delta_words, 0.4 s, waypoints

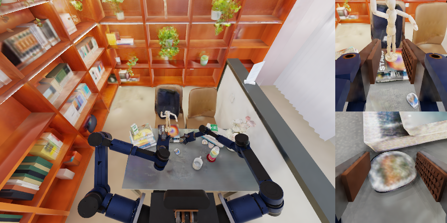R 124 1240 680, -68 72 13, 19 0 98, 52. L -34 873 538, 7 45 89, 100 -1 -7, 25. Camera 1256, -1 75 66, 100 2 0

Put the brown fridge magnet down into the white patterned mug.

R right 0 tipaway 0 close 6 L tipaway 0 close 1
